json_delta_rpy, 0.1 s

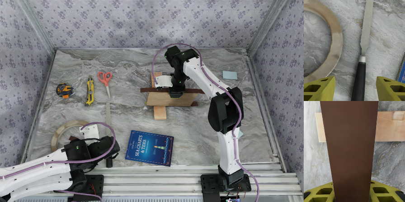R 377 -97 126, 0 13 -99, 100 5 0, 22. L 146 218 108, 59 6 -80, 26 -96 12, 44. Camera -144 3 971, 49 0 -87, 0 -100 0

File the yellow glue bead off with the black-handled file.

{"right": {"grip": 0.00}, "left": {"position": {"x": -1.0, "y": -2.4, "z": -3.2}, "rotation": {"roll": 0.9, "pitch": -0.8, "yaw": -0.9}, "grip": 0.48}}
